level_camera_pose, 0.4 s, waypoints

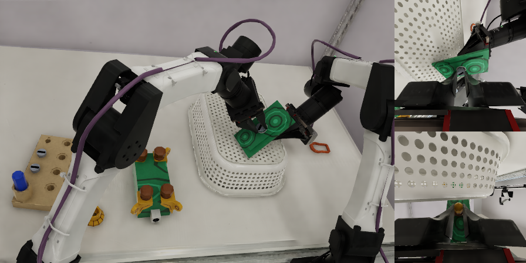R 310 614 619, -64 69 -34, 46 -1 -89, 22. L 260 567 600, 65 70 30, 73 -69 3, 20. Camera 731, 14 71 69, 98 -19 0
R577653405436569466546499411022 L565642400565570530573431503020

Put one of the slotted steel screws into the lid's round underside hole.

R578653405435568467545500411000 L565641400565570530573432502000
